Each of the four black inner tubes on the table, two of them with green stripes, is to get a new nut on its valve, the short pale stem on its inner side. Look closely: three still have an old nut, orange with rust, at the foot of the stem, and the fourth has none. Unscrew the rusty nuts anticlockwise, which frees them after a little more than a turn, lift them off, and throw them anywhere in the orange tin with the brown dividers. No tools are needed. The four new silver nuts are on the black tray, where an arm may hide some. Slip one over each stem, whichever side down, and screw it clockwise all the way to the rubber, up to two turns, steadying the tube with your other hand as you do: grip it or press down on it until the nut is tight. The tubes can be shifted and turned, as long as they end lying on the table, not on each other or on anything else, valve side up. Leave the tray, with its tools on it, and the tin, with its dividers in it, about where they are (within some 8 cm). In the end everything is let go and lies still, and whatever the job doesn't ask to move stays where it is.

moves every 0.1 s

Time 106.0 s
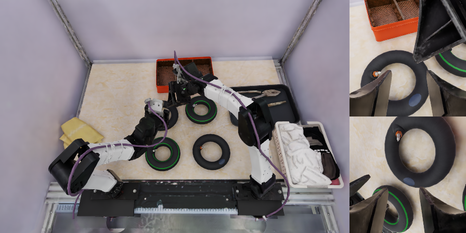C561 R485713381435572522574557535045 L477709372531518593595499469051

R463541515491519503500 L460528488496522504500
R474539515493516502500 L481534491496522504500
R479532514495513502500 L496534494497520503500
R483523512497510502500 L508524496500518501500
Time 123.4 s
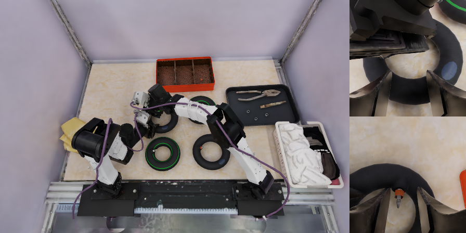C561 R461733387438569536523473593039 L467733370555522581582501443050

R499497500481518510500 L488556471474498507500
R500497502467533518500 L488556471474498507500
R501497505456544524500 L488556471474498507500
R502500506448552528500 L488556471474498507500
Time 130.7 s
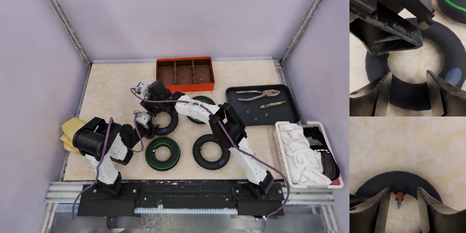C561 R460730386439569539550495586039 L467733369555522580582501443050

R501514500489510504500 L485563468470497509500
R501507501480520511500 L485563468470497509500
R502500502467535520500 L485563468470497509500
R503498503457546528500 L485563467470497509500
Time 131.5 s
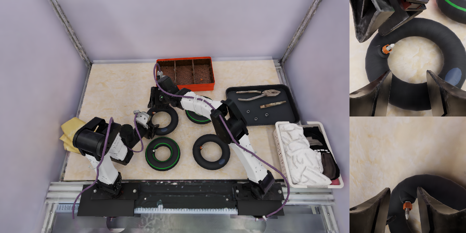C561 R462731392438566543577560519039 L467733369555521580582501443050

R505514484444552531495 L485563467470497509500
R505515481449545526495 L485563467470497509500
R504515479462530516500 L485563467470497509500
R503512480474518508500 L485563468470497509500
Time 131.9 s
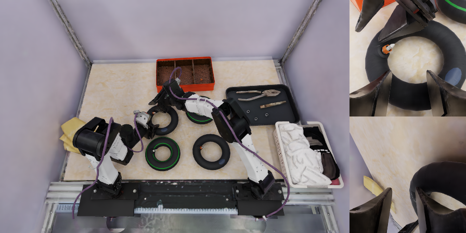C561 R462732392438565544556576467034 L467733369555521580582501443050

R504512481483509502500 L485563468470497509500
R505511481488504499500 L485563467470497509500
R505511481490502498500 L485563467470497509500
R505511481491501497500 L485563467470497509500
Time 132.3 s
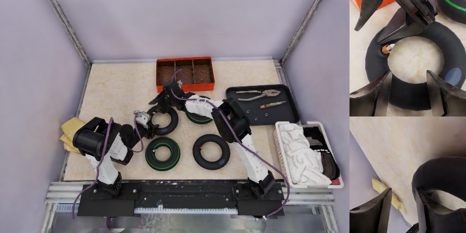C561 R462732392438565543549575456034 L467733369555521580582501443050

R505511482493500497500 L485563468470497509500
R505510484494499496500 L485563468470497509500
R504510485495497496500 L485563467470497509500
R501509486496497496500 L485563467470497509500
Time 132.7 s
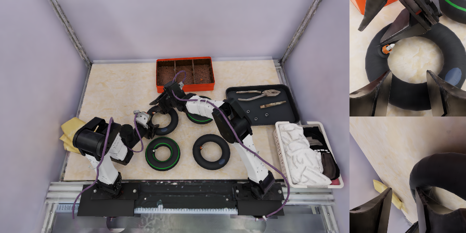C561 R463732391439566544547575453034 L467733369555521580582501443050

R500508487496496497500 L485563467470497509500
R501508487496496497500 L485563468470497509500
R502500494498497499500 L485563468470497509500
R501500495 L485563467470497509500
R499497499 L485563467470497509500
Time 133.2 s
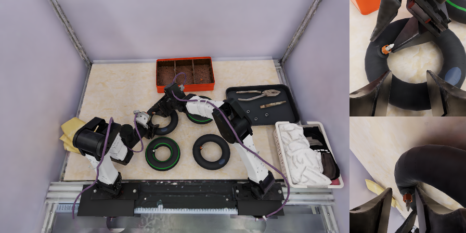C561 R465736387441572537552569449034 L467733369555521580582502443050

R495489506505499503500 L485563467470497509500
R497476520509501507500 L485563468470497509500
R502471519510502507500 L488549475477498507500
R505466517510502507500 L492536482483498505500
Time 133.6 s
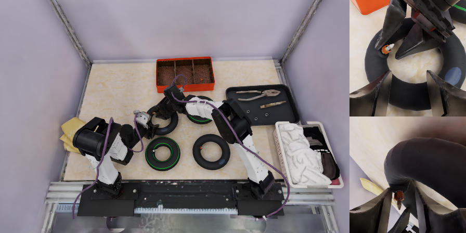C561 R466738384441573535553567448034 L467733369555521580582502443050

R505464517510502507500 L492534483484498505500
R506460516514497504500 L495521490490499503500
R506458515517492500500 L498508497497500501500
R505461515517492500500 L499505499498500501500
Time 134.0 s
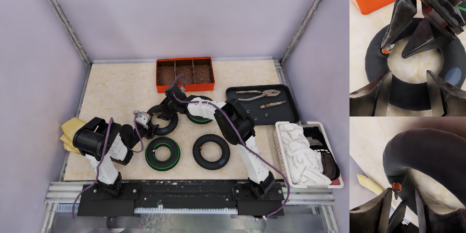C561 R468735382442574534557567452034 L467733369555521581582502443050

R507460513519490497500 L499503498497500501500
R508460511521488496500 L499499498496500501500
R508462508522485493500 L499496498496500501500
R508463506523484492500 L499492498497500501500
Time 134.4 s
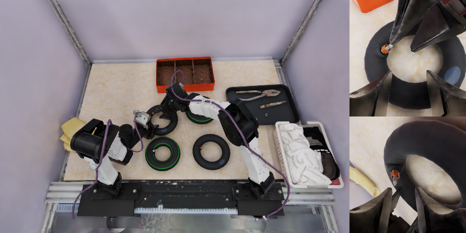C561 R470732379443575533567566466034 L466733368555524580582501443050

R506468507521487494513 L497492493497508500500
R502471508520489496513 L495493488498516498500
R499473511518492498509 L497498489499516498500
R498476513517494499500 L503504490500514499500
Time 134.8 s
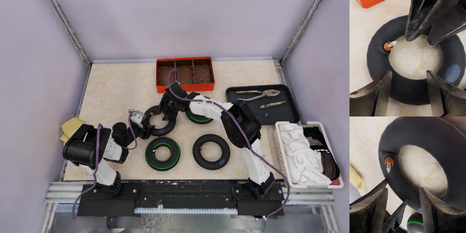C561 R472730376444577531576563481046 L462732368559525577580498440050

R498477516515497500500 L509509489499511500500
R498476517514498501500 L508514488496508501500
R498474519513500503500 L504518485493505501500
R497473520512501504500 L502523482490504502500
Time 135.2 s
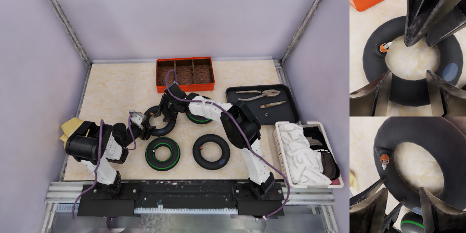C561 R472731374445578531578561486046 L463733367562523575577499436050

R497472521512502504500 L501525481488503502500
R496471522512502505500 L501528480486503502500
R496471522511502505500 L501530479485503502500
R495472520510502505500 L500533478484503503500
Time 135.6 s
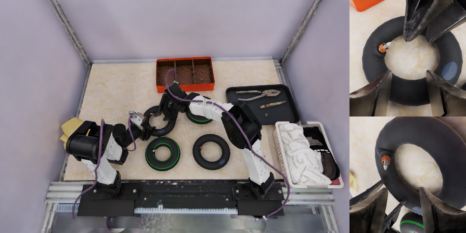C561 R473730375446577533579560488046 L463733366562523575577500436050

R495477518509502505500 L499535477483502503500
R494483516507501504500 L499536476482502503500
R495489512504501504500 L498538475481502503500
R496493507502500503500 L498538476481502503500
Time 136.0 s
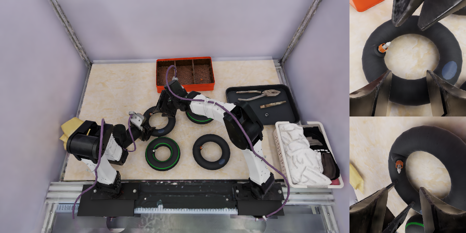C561 R471725378443573538577564492046 L463733366562522575577501436050

R498498504 L498538476481502503500
R501502501 L499538476481502503500
R501503500 L499538476480502503500
R500503499 L499538476480502503500
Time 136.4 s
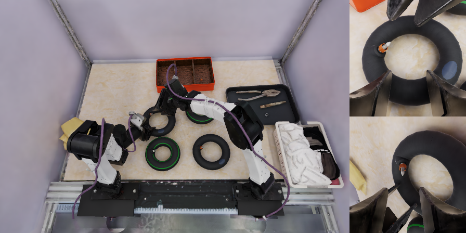C561 R471723380443572540576565492046 L463733366562522575577501436050

R500503498 L499538476480502503500
R499503498 L499538476480502503500
R500504497 L499538476480502503500
R500504498 L499538476480502503500
R500504498 L499538476480502503500
R500504498 L499538476480502503500
R501505498 L498538476480502503500
R501505498 L498538476480502503500
R501504498 L498538476480502503500
R501504499 L499538476480502503500
R501504499 L500538476480502503500
R501504499 L500538476480502503500
R501504499 L499538476480502503500
R501504499 L498538476480502503500
R501504499 L498538476480502503500
R501504499 L499538476480502503500
R500503499 L499538476480502503500
R500503499 L499538476480502503500
R501503499 L499538476480502503500
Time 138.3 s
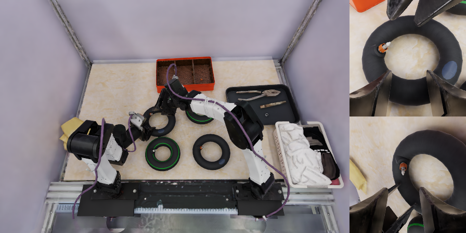C561 R471723380442572539575565492046 L463733366562522575577501436050

R500503500 L499538476480502503500
R498504497500502500500 L499538476480502503500
R496506495500504501500 L499538476480502503500
R494507493500506501500 L499538476480502503500
R493508492501507502500 L499538476480502503500
R489510496498510505500 L498538476480502503500
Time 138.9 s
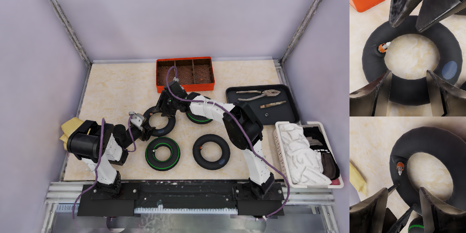C561 R470726378444572540575565488046 L463733366562522575577501436050

R486511502494514508500 L498538476480502503500
R485512509491517510500 L499538476480502503500
R486518512489519511500 L500538476480502503500
R489513510492515508500 L500538476480502503500
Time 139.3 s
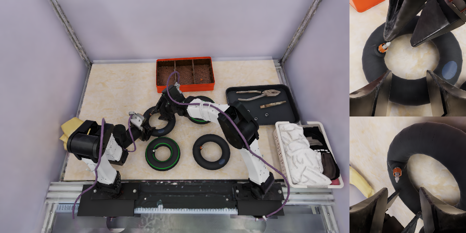C561 R467732378444573540568567472046 L463733366562522575577501436050

R488506511493514509500 L498538476480502503500
R487500512495513510500 L498538476480502503500
R486498513495513510500 L498538476480502503500
R488496512498510508500 L500538476480502503500
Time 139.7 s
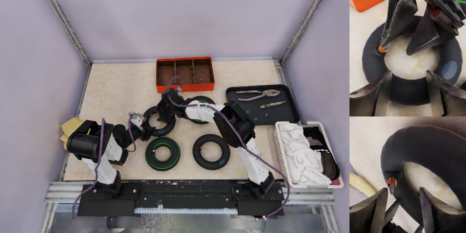C561 R466736379445574539561568459046 L463733366562522575577501436050

R489494511500507506500 L499538476480502503500
R489493511502505505500 L499538476480502503500
R488493512503504504500 L498538476480502503500
R489495511503503503500 L499538476480502503500
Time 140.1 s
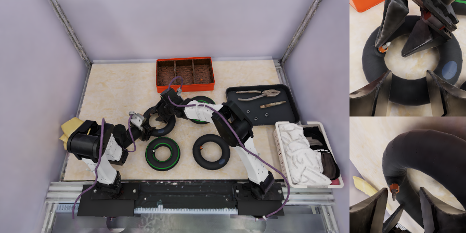C561 R464737381444573540558568455046 L463733366562522575577501436050

R490497510503502503500 L499538476480502503500
R490497509504502502500 L499538476480502503500
R491495508504502502500 L499538476480502503500
R492493507504502502500 L499538476480502503500
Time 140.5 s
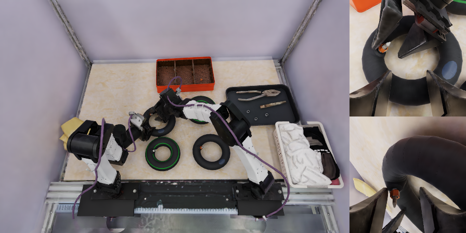C561 R463738382444573540557569455046 L463733366562522575577501436050

R494493506504502502500 L499538476480502503500
R494493505503502502500 L499538476480502503500
R494493505503502502500 L499538476480502503500
R494493504503501502500 L499538476480502503500
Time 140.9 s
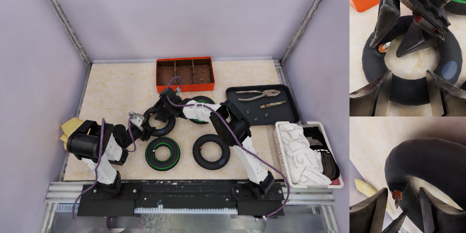C561 R462737383444572542556570455046 L463733366562522575577501436050

R495494503503501502500 L498538476480502503500
R497497501 L498538476480502503500
L499538476480502503500
L500538476480502503500
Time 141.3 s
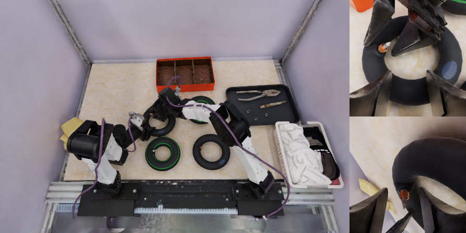C561 R461736384443570544555572457046 L463733366562522575577501436050

R502501499 L500538476480502503500
R502502499 L498538476480502503500
R502502499 L498538476480501503500
R502502499 L498538476480502503500
R502502499 L499538476480502503500
R502502499 L498538476480502503500
R502502499 L499538476480502503500
R502502499 L499538476480502503500
R502502499 L499538476480502503500
R501502499 L499538476480502503500
R501502499 L499538476480502503500
R501502499 L499538476480502503500
R502502499 L499538476480502503500
R501502499 L499538476480502503500
R501502499 L499538476480502503500
L499538476480502503500
L498538476480502503500
R501500498 L497541474479501503500
R501499496498499499500 L496545472477501504500
R500499496 L496548469475501504500
R500498496 L495551467474500505500
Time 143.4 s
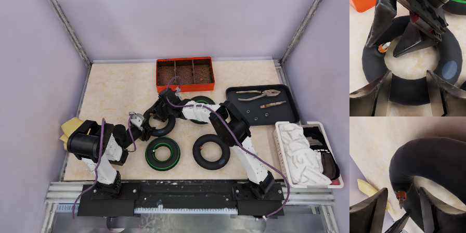C561 R462737383444571543556571456046 L463733366562522575577501436050

R499496497499499500460 L495551467474500505500
R499496498499499501460 L496550468474501504500
R498495498499499501467 L495550469474500504500
R501499496499499499489 L495550469475501505500
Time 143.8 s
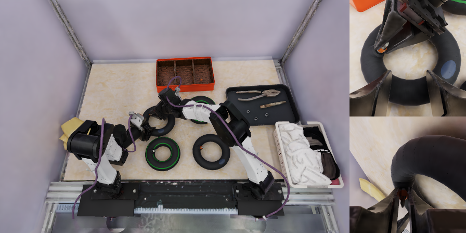C561 R461736384443570544554572456012 L463733366562522575577501436050

R501499497499499499489 L496550469475501505500
R501499497499499499489 L496549469475501505500
R501499497504493495490 L496549469475501505500
R501498497510487491490 L495550469475501505500
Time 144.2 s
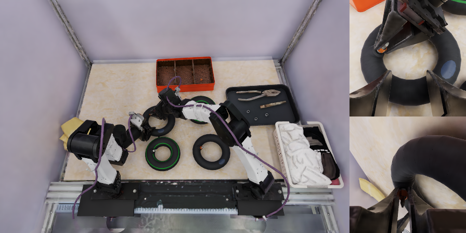C561 R461736384443570544555572457012 L463733366562522575577501436050

R500497498518477484490 L495549469475501505500
R499497498525470479490 L495550469475501505500
R498497498529465477490 L495549469475500505500
R495497499532462477490 L495549470474500504500
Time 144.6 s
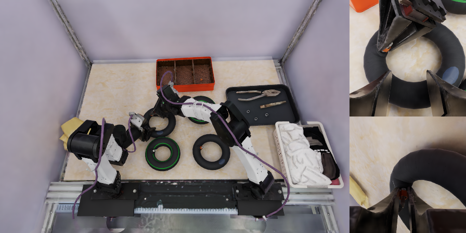C561 R462735383444572542575565487012 L463733366563522575576501435050

R493497500534461477490 L495549470474500504500
R493497500535460476490 L494549471474499504500
R493497500535460476490 L495550469474500504500
R493498500535460476490 L495550469474500504500
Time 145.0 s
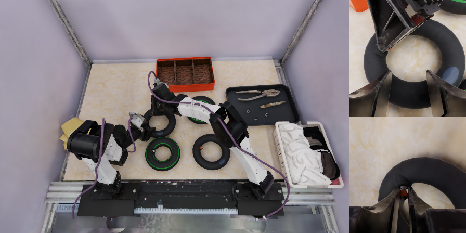C561 R461733382444572542583545534012 L463733366563522575576501435050

R492500500535460476490 L495550470474500504500
R492501500535460476490 L495549470474500504500
R493502501532464478490 L495549470474500504500
R493503501528469481490 L495550469474500504500
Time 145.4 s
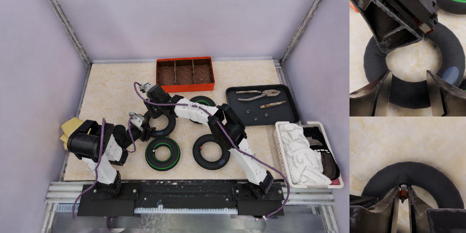C561 R460733381444571542569513571012 L463733366563522575576501435050

R494503502520479487490 L495550469474500504500
R495503503513487492490 L495550469474500504500
R495503504507493496528 L495549470474500504500
R495503504504497498528 L496549470474500504500
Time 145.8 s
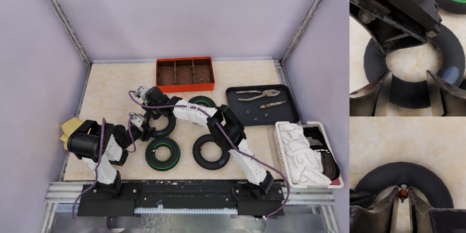C561 R460733381444572541559500581025 L463733366563522575576501435050

R495503504503499499525 L496549470474500504500
R493500505503499500500 L496550470474500504500
R493497506504500502500 L495550470474500504500
R493494505503500502500 L494550470474500504500
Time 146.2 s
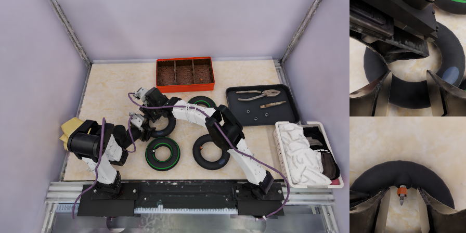C561 R461735381445573541558498582039 L463733366563522575576501435050

R494493503503500502500 L494550469474500504500
R494493504497507507500 L495550469474500504500
R495495504490514510500 L496550469474500504500
R498497504481525517500 L496549470474500504500
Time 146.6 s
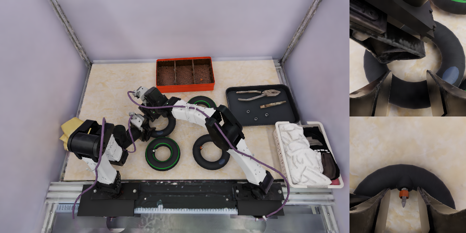C561 R459734381444571542562502579039 L463733366563522575576501435050

R500499505473533521500 L495549470474500504500
R504502505467538524500 L495549470474500504500
R506503506464541526500 L495550470474500504500
R507505505463543527500 L496550469474500504500
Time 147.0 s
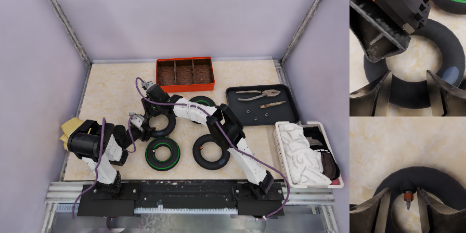C561 R458733383444570544580532550039 L463733366563522575576501435050

R507507501462543528500 L495550470474500504500
R506508496461542528500 L495550470474500504500
R507507495460542528500 L495549470474500504500
R507509492459541528500 L496550469474500504500
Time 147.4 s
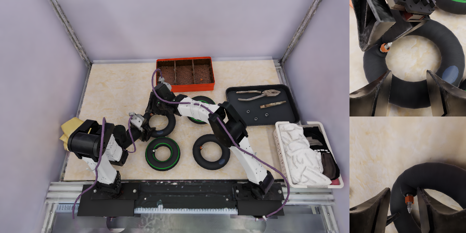C561 R460733385444569546579561503039 L463733366563522575576502435050

R508511492459541528500 L496550469474500504500
R506511489462537525495 L495550470474500504500
R505507489467532522495 L495549471474500504500
R501494496478523517500 L495549470474500504500
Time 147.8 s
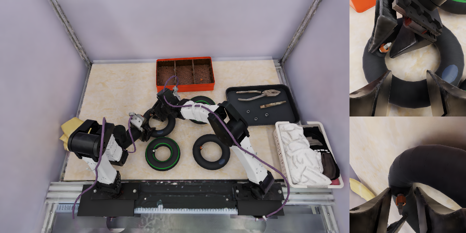C561 R461738383445572543558570458035 L463733366563522575576502435050

R503492498486514512500 L495550470474500504500
R504491498492508507500 L495550469473500504500
R505492497495505505500 L495549470474500504500
R505493497496503503500 L496550469474500504500
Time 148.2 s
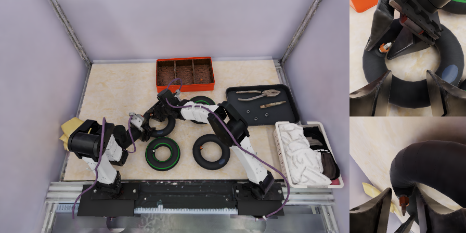C561 R460738383445571543551570449035 L463733366563522575576502435050

R506493496497502503500 L496550469473500504500
R505491497498501503500 L496549470474500504500
R504491498 L495549471474500504500
R502492499 L494550470473500504500
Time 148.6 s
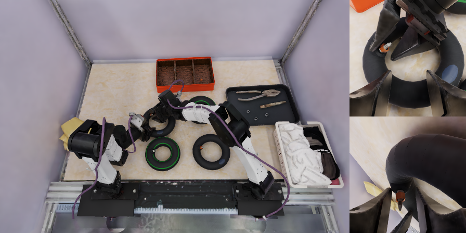C561 R461737382444571542548569447035 L463733366563522575576502435050

R500494501 L494550470474500504500
R501497501 L495550469473500504500
L496550468473500504500
L496550469473500504500
